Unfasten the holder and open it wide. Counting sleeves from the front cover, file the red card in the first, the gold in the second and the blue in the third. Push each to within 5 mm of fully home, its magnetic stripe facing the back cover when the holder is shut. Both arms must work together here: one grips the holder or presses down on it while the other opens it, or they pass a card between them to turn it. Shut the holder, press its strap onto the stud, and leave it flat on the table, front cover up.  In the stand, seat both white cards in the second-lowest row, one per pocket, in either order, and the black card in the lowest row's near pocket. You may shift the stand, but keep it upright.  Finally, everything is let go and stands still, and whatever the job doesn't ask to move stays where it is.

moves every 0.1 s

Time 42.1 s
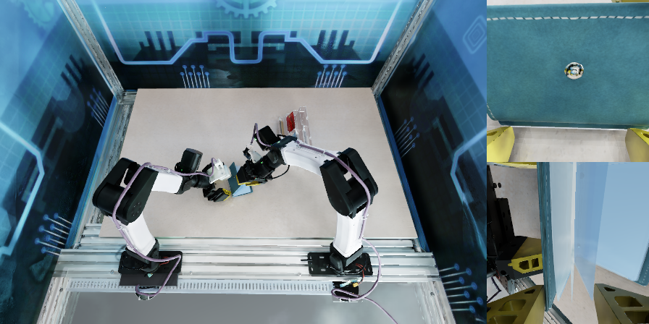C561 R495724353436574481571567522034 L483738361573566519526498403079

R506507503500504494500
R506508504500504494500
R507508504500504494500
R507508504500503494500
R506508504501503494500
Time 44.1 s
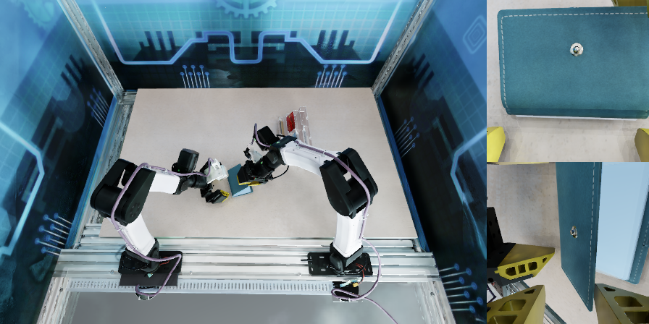C561 R496725354439577484575563520034 L478736361574564521528499404092

R497500500 L469490486501501496500
R496501499 L472488481500503496500
R495501498 L470488475498504496500
R495501498 L461485472497503495500
R495502497 L471490475496503496500
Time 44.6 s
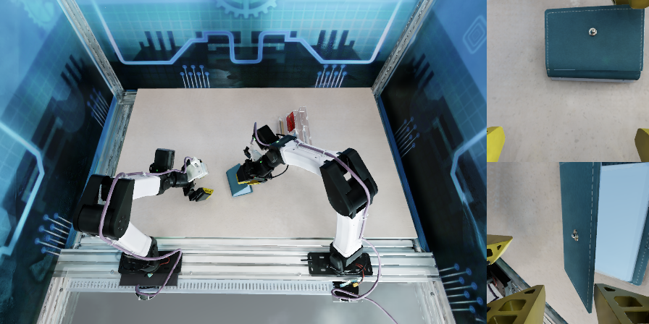C561 R495724354438577484575564519034 L465728361576558527530505405093

R495502497 L476489471495505495500
R495503496 L477486468494505495500
R494503497 L471477469495504494500
R495504496 L480480475496504495500
R490501497 L493487480496505495500
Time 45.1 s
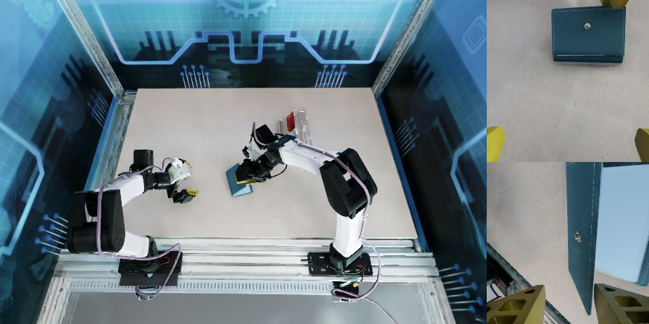C561 R494723354438577484574564519034 L455722357579556527530505405093

R485499496 L502495482495505496500
R477497494 L503497484494503496500
R472496491 L502497488495502497500
R474499490 L501497490496501497500
R477503491 L501497492496501498500
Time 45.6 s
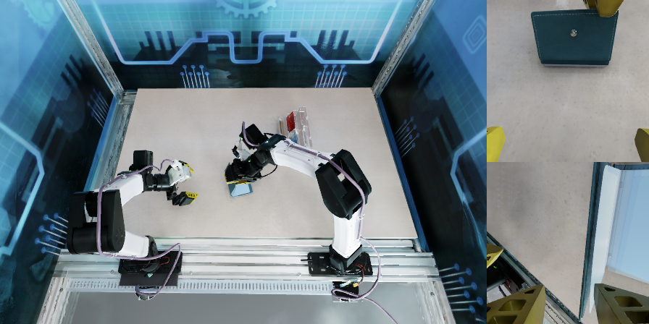C561 R485719352438576483574564521034 L455722354581555523526501403093

R480506493498501498500 L500497495497500498500
R481507495 L499498497
R475509494
R471511493
R474511495
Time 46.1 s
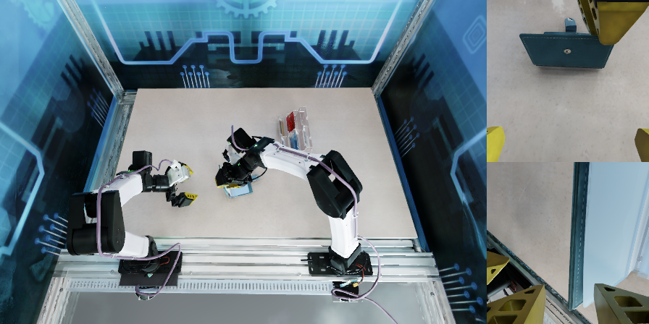C561 R477721348440577481575563520034 L455721353581554521526498403093

R476512497
R480511501502502501500
R480511503503502501500
R483509503503502502500
R484509503503501502500
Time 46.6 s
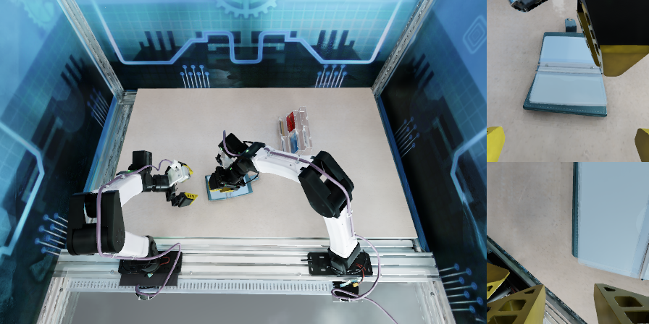C561 R472724346440578481576563518034 L455721353581554521526498403093

R486509503502501502500
R486510502
R486511501
R485510501503500501500
R486508502503500502500
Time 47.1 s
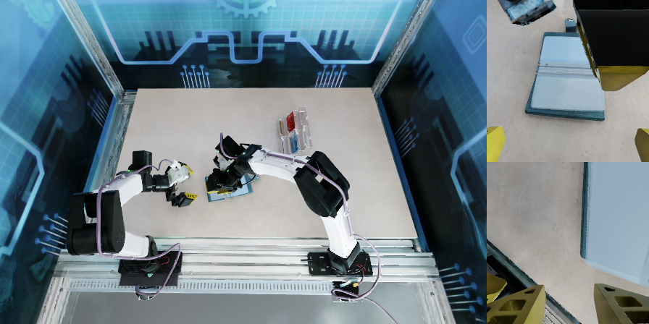C561 R469726346440578481576563518034 L455721353581554521526498403093

R489506503503501502500
R491505503503501502500
R493505503503501502500
R493505503
R494505502
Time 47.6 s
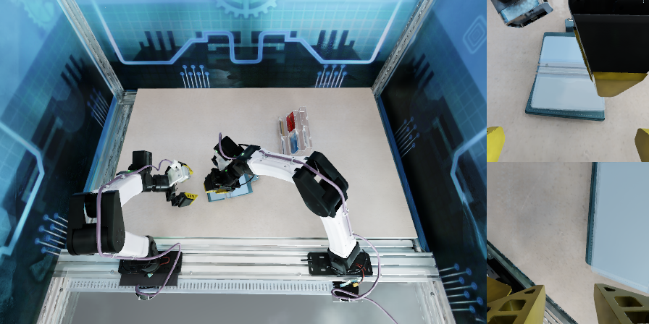C561 R467726347439577483575563519034 L455721353581554521526498403093

R496506501
R498506500
R500506499
R502505498
R503504498
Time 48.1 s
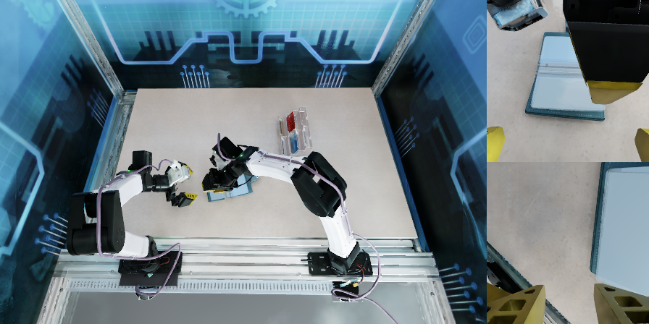C561 R466727347438577484574564520034 L455721353581554521526498403093

R503504497
R503503498
R502502498
hold
hold
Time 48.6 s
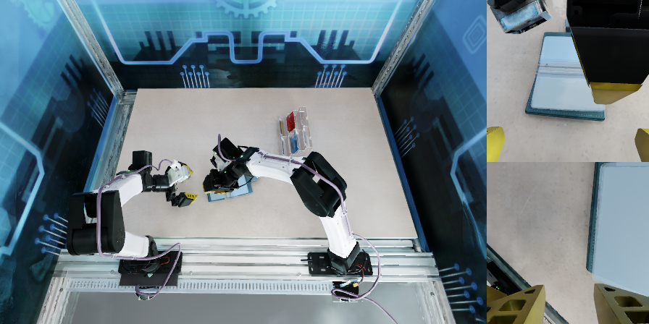C561 R467727347438577484575564519034 L455721353581554521526498403093

hold
hold
hold
R515499504499500500466 L500500500500500500460
R529499507499501501466 L500500500500500500460
R536498510500501501486 L500500500500500500462
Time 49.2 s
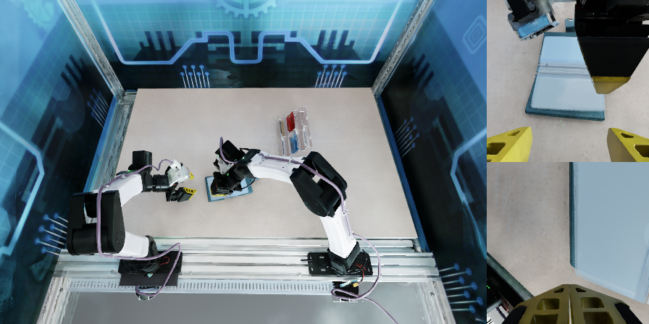C561 R472732345442579482577561517000 L455721353581554521526498403050

R540489515501502504500 L502501501495496500482
R538477519504501508500 L503502503491492500490
R533472516505500510500 L504502504488490500500
R533476515505499510500 L505504504486489500500
R534482514504499510500 L506506504485488500500
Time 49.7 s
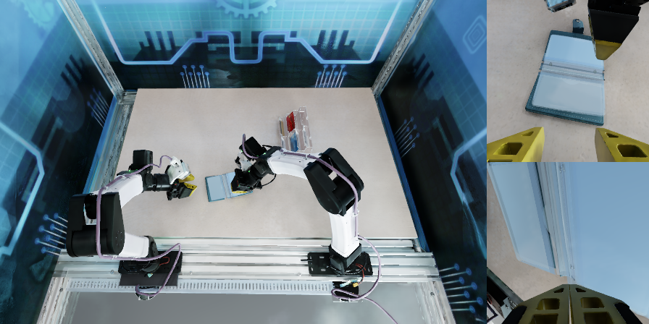C561 R488734350441579483578561512000 L456721354580555523535488407037

R532486512504499509500 L506506504485488501500
R531493512504499509500 L505507504485487501500
R527498511505499509500 L505507504484486501500
R524501510505499508500 L505507505485487501500
R517499507505499505500 L505507505484485501500
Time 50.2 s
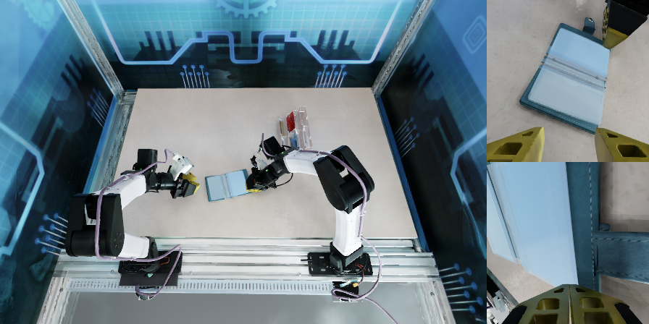C561 R501738353436575485575566510000 L457722355577559523547470417037

R510496505504499503500 L506508506482484501500
R502491505504498504500 L506508507480482501500
R500490506504499504500 L506508508479481501500
R501490505503499503500 L506508509479480501500
R501490505503499503500 L506509510479480501500
